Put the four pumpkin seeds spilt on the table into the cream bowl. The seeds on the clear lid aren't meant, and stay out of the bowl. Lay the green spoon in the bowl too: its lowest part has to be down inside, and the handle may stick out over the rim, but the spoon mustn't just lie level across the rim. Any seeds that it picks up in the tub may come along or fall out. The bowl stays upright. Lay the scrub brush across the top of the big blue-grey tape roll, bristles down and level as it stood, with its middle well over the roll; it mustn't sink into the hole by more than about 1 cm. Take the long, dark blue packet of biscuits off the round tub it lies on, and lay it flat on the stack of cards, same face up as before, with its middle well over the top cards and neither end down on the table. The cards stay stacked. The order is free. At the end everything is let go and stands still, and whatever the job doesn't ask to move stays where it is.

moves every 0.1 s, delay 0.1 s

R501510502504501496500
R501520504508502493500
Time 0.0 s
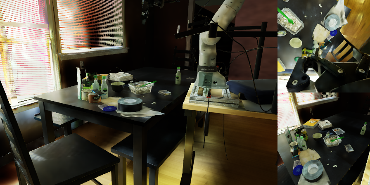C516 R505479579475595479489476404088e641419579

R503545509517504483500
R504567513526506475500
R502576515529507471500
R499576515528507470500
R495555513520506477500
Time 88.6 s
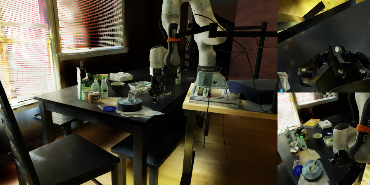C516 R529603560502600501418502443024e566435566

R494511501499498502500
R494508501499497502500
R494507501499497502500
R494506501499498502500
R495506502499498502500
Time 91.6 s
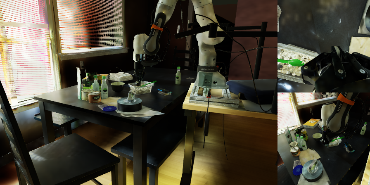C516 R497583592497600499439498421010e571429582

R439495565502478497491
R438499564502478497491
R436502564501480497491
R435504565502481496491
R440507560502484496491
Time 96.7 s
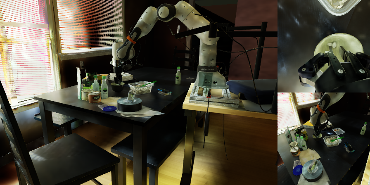C516 R459598634501600501475501403025e546460602

R496504500
R498501500
hold
R501497499
R502497499
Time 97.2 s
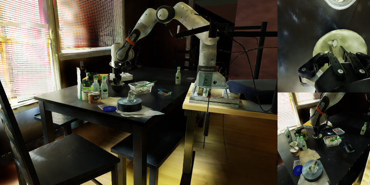C516 R457600635500600501475501403025e545463602

R503498499
R503498499
R503498499
R503498499
R503498499
R503498499
R503490499
R503481499
R505461499499498499500
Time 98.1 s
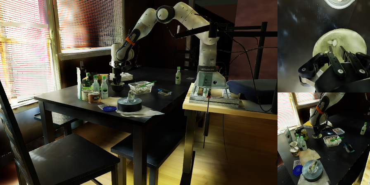C516 R457600635500600501474500403025e546461602

R508443499499496499500
R529434499499491499514
R550432500500485498514
R575443501500480498512
R592454502500477497500
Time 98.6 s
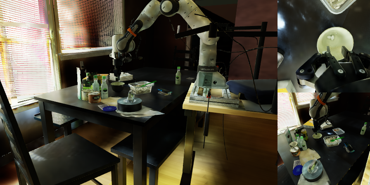C516 R462579635498600500483499401039e555448601

R601465502501474498500
R603473501501472500500
R602480499501471501500
R600484498501470501500
R598488499502472501500
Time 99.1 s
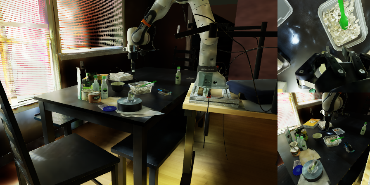C516 R493571637501600498510498400039e573430600

R595491500502473502500
R584496500502477502500
R574501500503481502500
R551503500503486502500
R533504501503489502500
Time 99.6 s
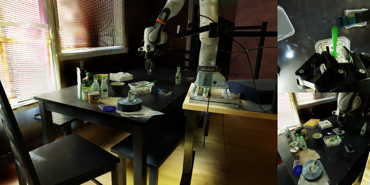C516 R524571638502600497534497406039e591421598

R515503502503492502500
R506502504503493502500
R501501505502495502500
R500499506502495501500
R499499506502496501500
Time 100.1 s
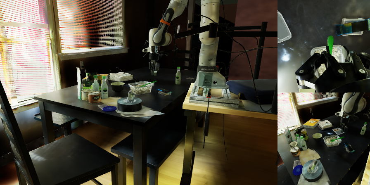C516 R531573636501600498539498408039e594420597

R499499506502496501500
R499499506502496501500
R500499505502497501500
R500499503
hold
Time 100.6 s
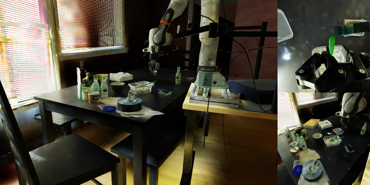C516 R530573638500600499541499409039e594420597

hold
hold
hold
hold
hold
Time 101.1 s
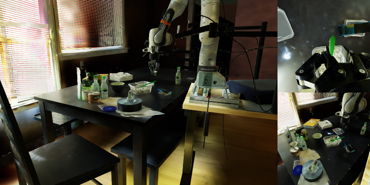C516 R530573638500600500542500409039e594420598

hold
R500508500500499500500
R500516501
R500527501500497500500
R499536502500496499500
R499541502499497499500
R498542502
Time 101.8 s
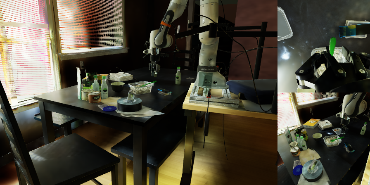C516 R531577638499600501545501410039e592421599

R496535502
R495528503
R492520504
R492515504
R492512504
